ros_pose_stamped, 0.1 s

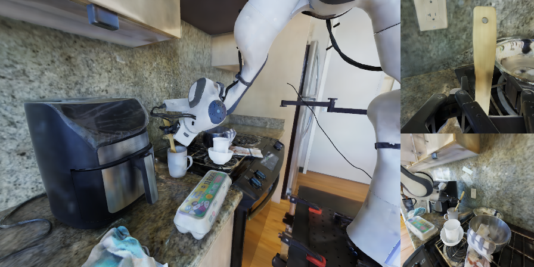R 735 -17 197, 87 -32 -37, -34 -94 2, 50. Camera 218 524 385, 53 -81 -26, -84 -55 1
pose: {position: {x: 0.7355, y: -0.0169, z: 0.1968}, orientation: {x: 0.815, y: -0.138, z: 0.552, w: 0.104}}
gripper: {position: 0.0504}

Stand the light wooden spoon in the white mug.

pose: {position: {x: 0.7340, y: -0.0153, z: 0.1977}, orientation: {x: 0.815, y: -0.139, z: 0.553, w: 0.105}}
